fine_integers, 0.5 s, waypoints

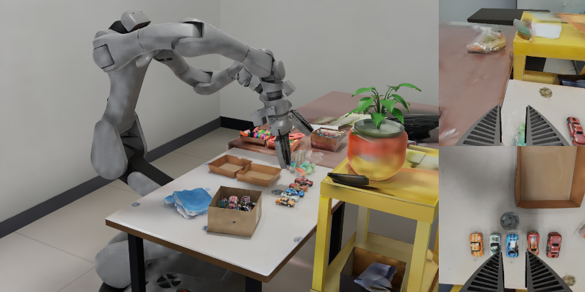R 593 -9 116, 22 -5 -98, 14 99 -2, 34. L 623 251 162, 78 -6 -62, -7 -100 0, 37. Camera 965 -1730 818, -32 88 -34, 94 34 0
59345,-884,11606,1984,29130,-491,3440,62291,25120,16224,27947,-1039,13568,3750

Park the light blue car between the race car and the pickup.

done
